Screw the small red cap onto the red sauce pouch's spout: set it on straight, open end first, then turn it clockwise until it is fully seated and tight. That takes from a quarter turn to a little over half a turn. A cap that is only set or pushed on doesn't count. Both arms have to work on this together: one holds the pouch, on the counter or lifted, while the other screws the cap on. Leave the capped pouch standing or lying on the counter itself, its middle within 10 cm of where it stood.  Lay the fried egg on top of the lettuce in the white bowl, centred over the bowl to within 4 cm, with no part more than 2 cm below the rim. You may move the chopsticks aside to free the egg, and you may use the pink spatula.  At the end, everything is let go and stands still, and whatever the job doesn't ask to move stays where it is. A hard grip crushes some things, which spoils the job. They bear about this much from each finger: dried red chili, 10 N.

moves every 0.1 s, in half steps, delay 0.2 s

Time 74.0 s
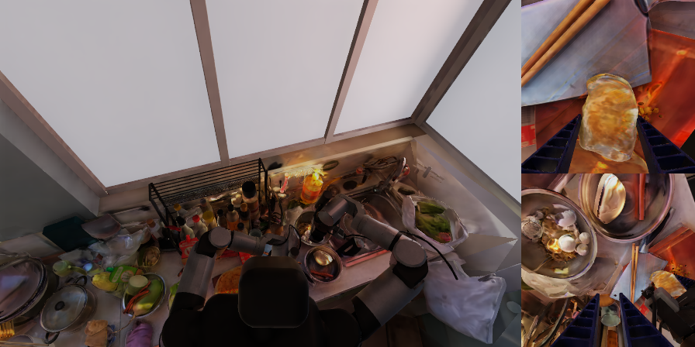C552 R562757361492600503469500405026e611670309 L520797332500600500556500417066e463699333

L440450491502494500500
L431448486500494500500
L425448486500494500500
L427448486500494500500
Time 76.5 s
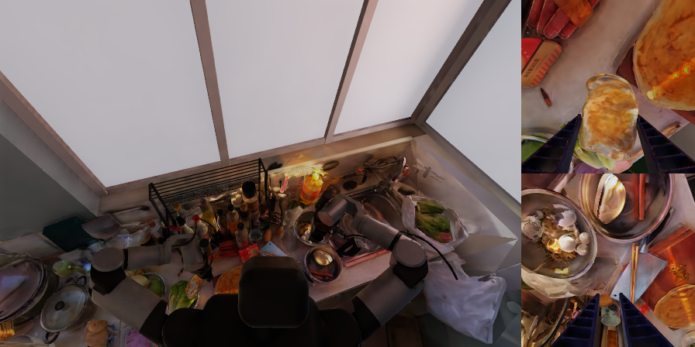C552 R562757361492600503469500405026e611670309 L436781325500600500583500445066e391675300

L437502443500486500500e478478415
L456500456500490500500e487482435
L475500471e496488464
L491500489e499494484
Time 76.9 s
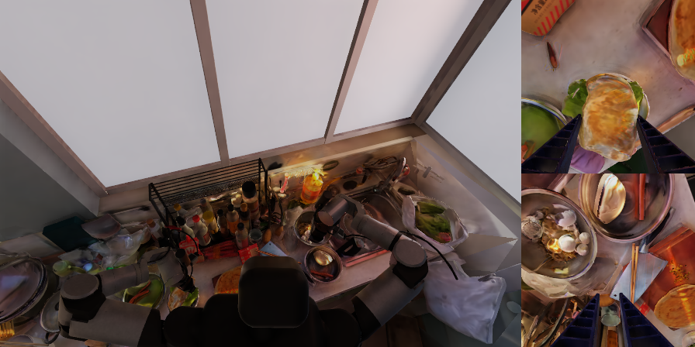C552 R562757361492600503469500405026e611670309 L420781313500600500589500454066e384671282

hold
hold
hold
hold
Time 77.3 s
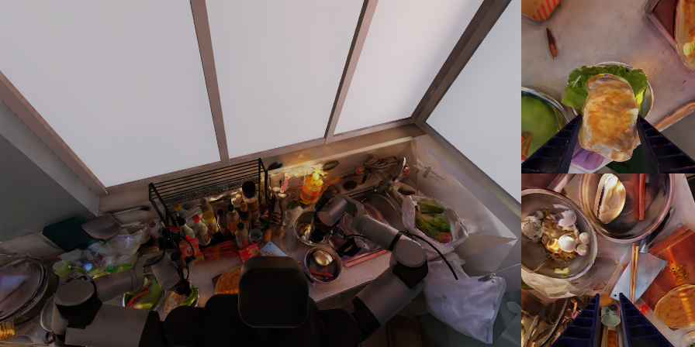C552 R562757361492600503469500405026e611670309 L418781311500600500589500455066e384669278

L502502500
L504506502
L506514502
L506520502
L506524500
L506524500
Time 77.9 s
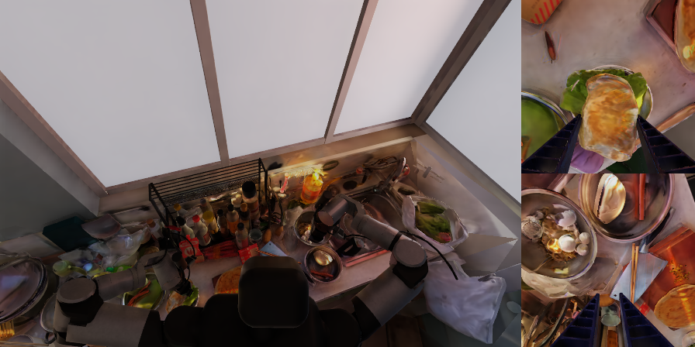C552 R562757361492600503469500405026e611670309 L419783311500600500589500455066e384670279

L504522498
L502518498
L500516498
L498514500
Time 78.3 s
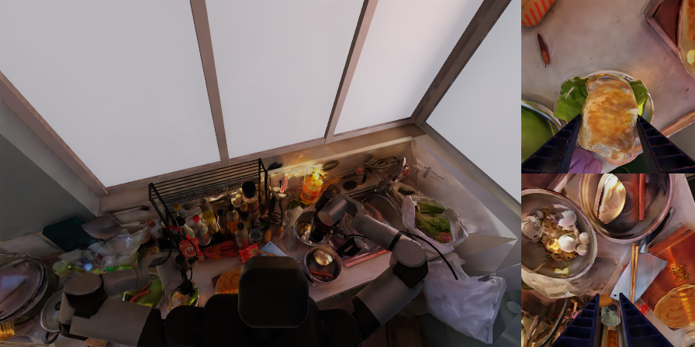C552 R562757361492600503469500405026e611670309 L420787312500600500589500455066e384673283

L498512498
L500508498
L500504498
Le496508494
